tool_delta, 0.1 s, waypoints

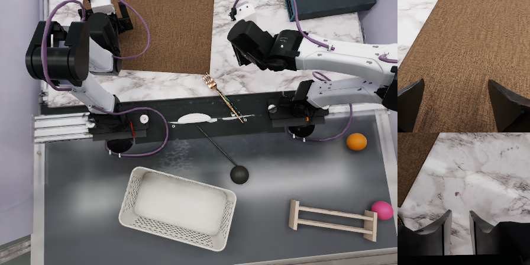R 132 762 370, -23 74 64, 89 -10 44, 24. L -307 798 519, -21 23 95, 98 3 21, 90. Camera 849, 0 99 14, 100 0 0

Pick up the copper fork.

R480450471510482494500 L500500500
